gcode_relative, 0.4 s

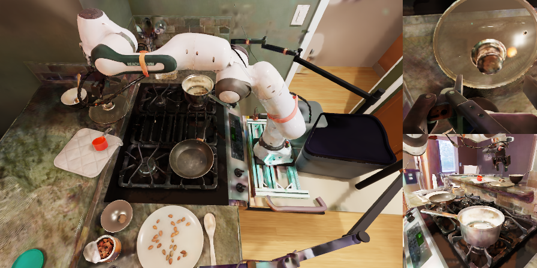R 803 -35 283, 28 -2 -96, 5 100 -1, 75. Camera 335 584 878, 3 -57 -82, -100 -6 0

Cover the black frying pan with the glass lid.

G91 G1 X9.6 Y0.5 Z-35.2 A0.0 B0.0 C0.1 S74.7
